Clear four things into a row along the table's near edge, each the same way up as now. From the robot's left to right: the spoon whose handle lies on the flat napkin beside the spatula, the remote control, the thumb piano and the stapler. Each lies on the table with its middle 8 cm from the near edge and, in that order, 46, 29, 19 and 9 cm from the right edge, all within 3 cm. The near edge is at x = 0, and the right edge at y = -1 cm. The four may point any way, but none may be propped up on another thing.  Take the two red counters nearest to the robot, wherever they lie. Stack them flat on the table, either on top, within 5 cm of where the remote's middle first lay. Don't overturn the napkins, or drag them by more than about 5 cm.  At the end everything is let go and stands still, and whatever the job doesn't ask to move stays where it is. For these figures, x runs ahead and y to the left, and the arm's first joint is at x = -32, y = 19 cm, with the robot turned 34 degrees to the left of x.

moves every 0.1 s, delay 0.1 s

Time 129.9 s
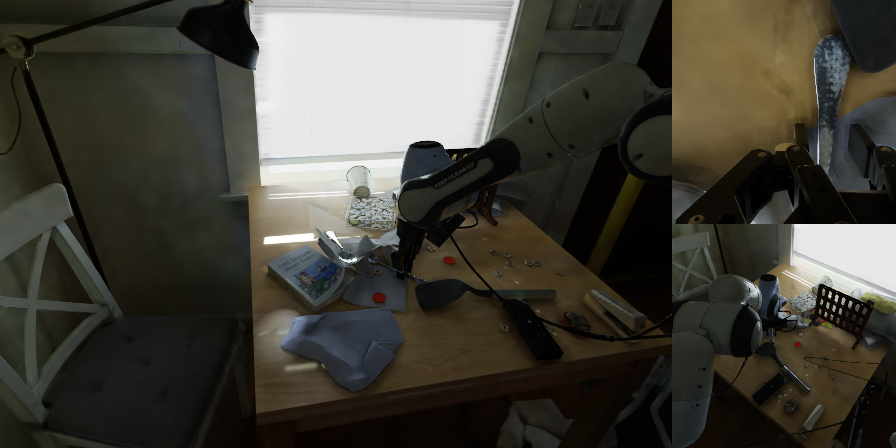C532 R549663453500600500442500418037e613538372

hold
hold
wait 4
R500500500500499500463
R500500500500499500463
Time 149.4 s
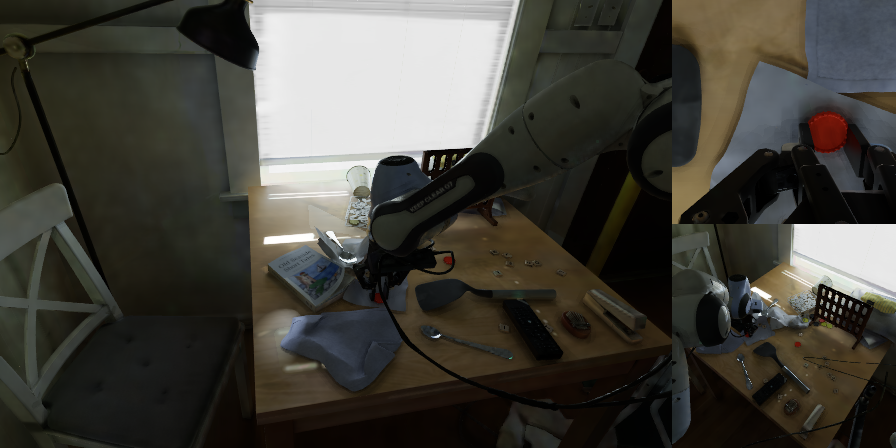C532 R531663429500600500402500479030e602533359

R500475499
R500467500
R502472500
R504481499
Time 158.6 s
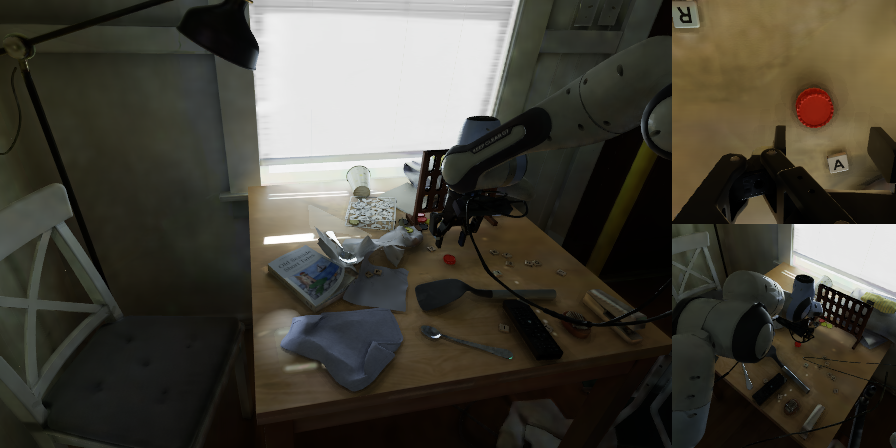C532 R581650472498600501402498479068e623529374

R507458494499500497516
R508479495499500497508
R509496496499500496500
R508504497499500496500
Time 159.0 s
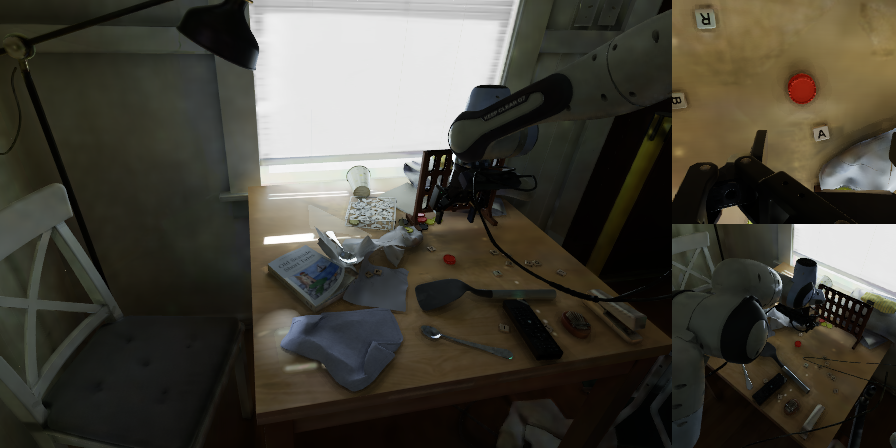C532 R581636471496600501402496479088e625522369

R507504499499499496500
R506502500500499496500
R505501501500499496500
R503501502
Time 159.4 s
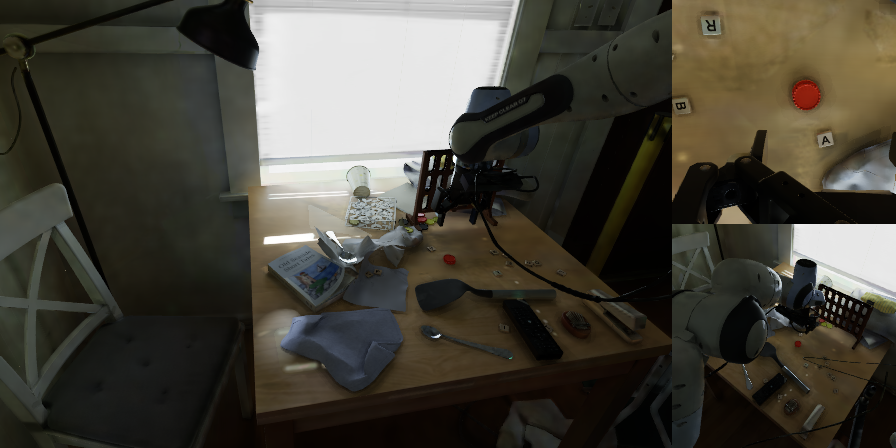C532 R582637470498600500402498478088e625522369

R502501502
R500501503
R499501503
R499501503
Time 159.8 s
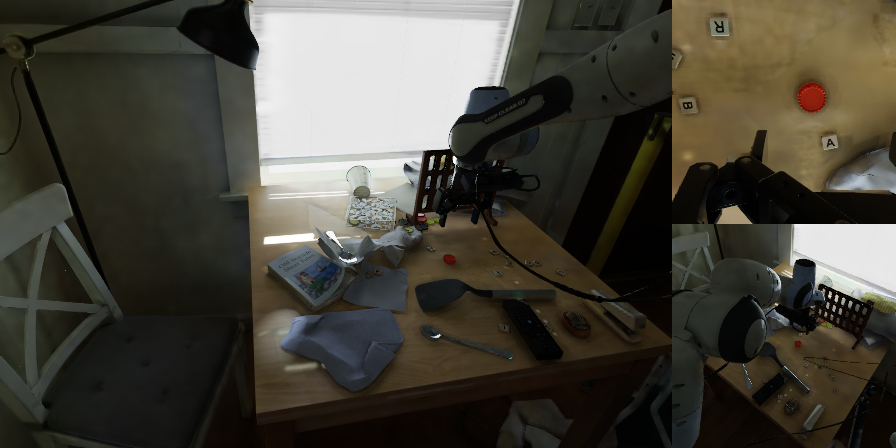C532 R583637470500600500403500477088e625522369

R498501503
R498501503
R499501502
hold
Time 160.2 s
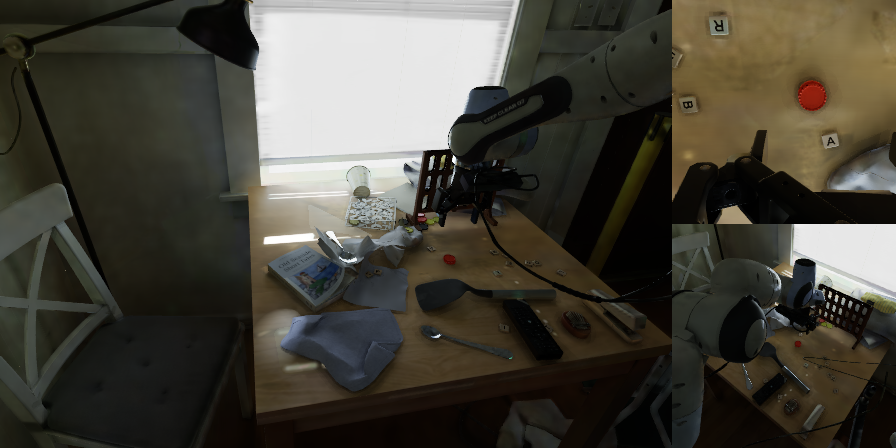C532 R583637470500600500402500478088e625522369

hold
hold
hold
hold
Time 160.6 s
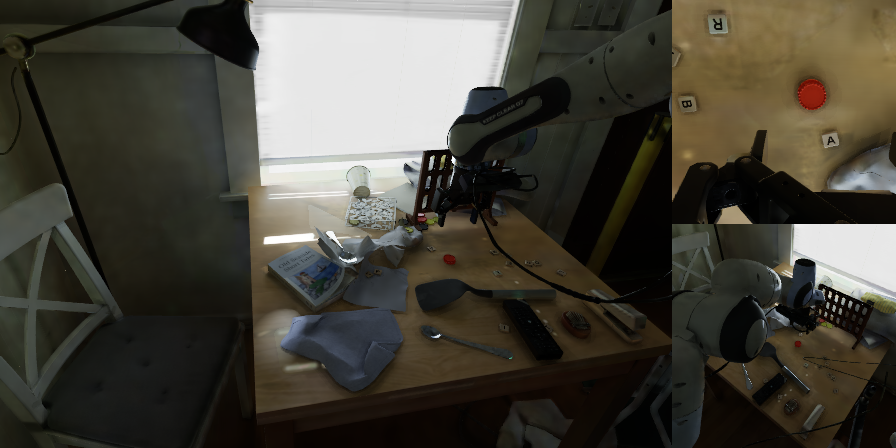C532 R583637470500600500402500478088e624523369

hold
hold
hold
hold
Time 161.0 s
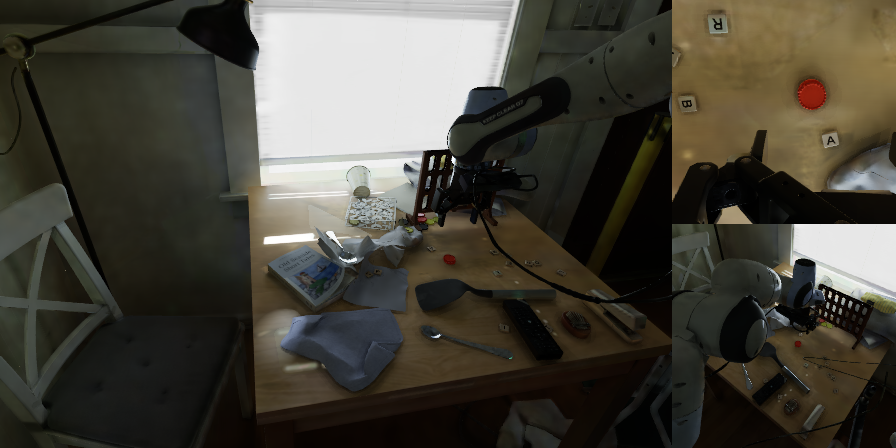C532 R583637470500600500402500478088e624523369

hold
hold
hold
hold
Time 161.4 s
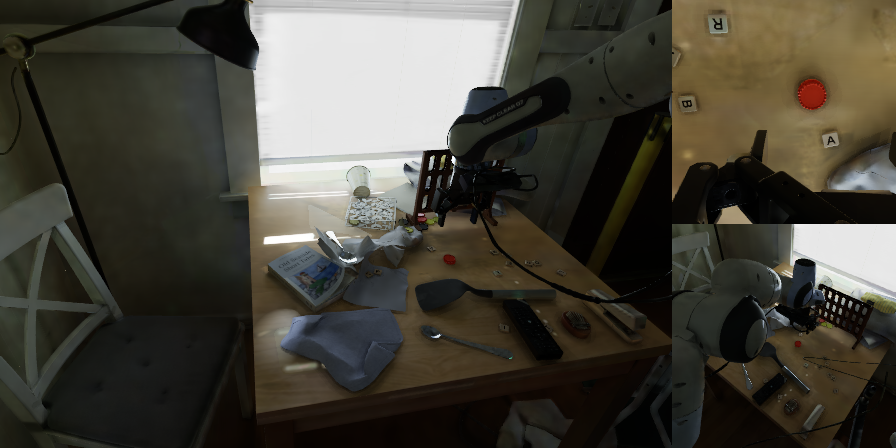C532 R583637470500600500402500478088e624523369

hold
hold
hold
hold
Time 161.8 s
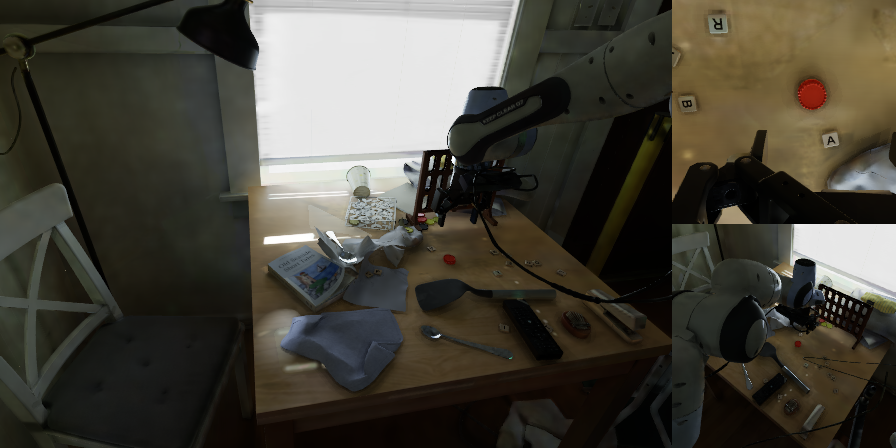C532 R583637470500600500402500478088e624523369

done
